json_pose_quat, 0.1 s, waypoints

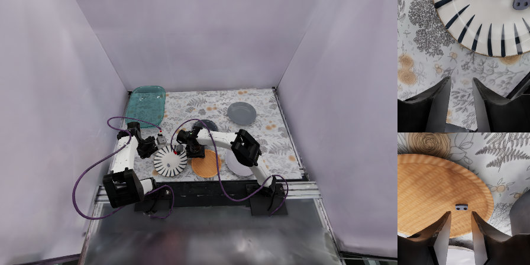R 206 35 35, 1 3 -100, 100 3 1, 27. L 198 331 95, 17 -25 -95, -91 -40 -5, 29. Camera -179 38 941, 51 1 -86, -2 -100 -2
{"right": {"position": [0.206, 0.035, 0.035], "rotation": [0.006, -0.696, -0.718, -0.014], "gripper": 0.027}, "left": {"position": [0.198, 0.331, 0.095], "rotation": [0.059, 0.825, -0.545, 0.140], "gripper": 0.029}}

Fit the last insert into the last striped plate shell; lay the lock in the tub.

{"right": {"rotation": [0.008, -0.699, -0.715, -0.017]}, "left": {"position": [0.189, 0.343, 0.083], "rotation": [0.054, 0.832, -0.539, 0.122]}}
